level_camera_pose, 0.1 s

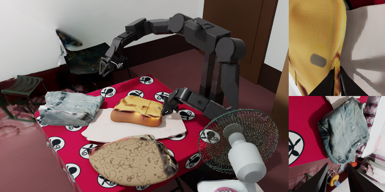R -262 1062 1798, -48 68 -56, -42 -74 -53, 33. L 103 1187 1548, -58 81 3, 81 58 -6, 9. Camera 1230, 0 56 83, 100 0 0
R435766700452568444458426447033 L526797637442581503581558494009

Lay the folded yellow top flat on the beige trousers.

R434765700452568444458426447035 L526793637441580504580559493000
